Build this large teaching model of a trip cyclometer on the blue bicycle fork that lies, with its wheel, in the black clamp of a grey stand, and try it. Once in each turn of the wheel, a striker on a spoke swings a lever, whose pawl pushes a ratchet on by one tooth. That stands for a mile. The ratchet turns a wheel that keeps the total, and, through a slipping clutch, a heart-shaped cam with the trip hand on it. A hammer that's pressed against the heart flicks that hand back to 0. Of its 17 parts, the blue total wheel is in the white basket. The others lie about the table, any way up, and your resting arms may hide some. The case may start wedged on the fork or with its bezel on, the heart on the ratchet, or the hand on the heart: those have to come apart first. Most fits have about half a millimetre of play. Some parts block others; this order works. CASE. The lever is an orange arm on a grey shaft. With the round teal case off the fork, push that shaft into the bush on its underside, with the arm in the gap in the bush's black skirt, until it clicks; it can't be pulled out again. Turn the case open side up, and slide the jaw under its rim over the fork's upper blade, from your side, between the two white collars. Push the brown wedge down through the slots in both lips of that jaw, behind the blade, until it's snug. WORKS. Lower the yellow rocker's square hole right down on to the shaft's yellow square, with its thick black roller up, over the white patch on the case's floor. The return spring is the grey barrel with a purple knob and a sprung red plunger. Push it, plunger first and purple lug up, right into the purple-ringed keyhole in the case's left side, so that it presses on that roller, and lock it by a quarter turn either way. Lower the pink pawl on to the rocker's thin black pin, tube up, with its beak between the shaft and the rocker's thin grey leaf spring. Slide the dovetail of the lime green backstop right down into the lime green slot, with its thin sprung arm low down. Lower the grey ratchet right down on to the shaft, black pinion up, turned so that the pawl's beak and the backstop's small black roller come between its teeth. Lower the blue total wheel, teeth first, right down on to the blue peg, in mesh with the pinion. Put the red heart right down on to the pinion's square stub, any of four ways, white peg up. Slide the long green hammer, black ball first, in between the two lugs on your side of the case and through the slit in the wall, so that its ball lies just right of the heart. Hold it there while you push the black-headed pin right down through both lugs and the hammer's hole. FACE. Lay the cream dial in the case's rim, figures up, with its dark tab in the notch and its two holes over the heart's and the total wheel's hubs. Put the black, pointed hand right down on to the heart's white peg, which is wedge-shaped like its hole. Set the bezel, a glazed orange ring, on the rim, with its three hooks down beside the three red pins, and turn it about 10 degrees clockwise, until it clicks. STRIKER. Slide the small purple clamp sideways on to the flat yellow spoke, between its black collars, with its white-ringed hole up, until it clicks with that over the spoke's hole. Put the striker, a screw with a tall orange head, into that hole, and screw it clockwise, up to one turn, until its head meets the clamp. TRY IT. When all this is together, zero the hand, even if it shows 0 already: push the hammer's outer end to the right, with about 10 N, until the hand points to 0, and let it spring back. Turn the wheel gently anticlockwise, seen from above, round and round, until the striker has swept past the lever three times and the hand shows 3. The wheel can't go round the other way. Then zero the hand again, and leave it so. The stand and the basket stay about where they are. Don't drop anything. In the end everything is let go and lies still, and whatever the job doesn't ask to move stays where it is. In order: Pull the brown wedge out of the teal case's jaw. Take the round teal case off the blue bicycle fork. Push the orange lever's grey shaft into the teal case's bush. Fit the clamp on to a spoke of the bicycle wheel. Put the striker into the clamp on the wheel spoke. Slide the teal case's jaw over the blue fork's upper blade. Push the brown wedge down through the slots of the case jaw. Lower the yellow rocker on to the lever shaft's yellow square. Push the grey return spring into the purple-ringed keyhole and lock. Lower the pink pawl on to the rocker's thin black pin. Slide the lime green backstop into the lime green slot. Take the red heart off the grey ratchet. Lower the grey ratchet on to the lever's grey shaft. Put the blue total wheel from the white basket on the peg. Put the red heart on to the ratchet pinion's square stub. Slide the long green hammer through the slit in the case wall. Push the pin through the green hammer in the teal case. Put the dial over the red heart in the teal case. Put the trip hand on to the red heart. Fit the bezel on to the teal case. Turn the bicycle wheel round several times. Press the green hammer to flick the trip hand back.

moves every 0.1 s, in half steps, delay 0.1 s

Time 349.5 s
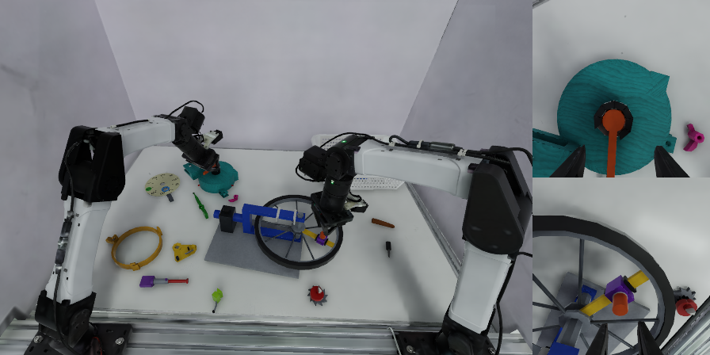C541 R541640360498600500534500406025 L454644431528587539583498445049

L501494509
L500498504
hold
L499504497
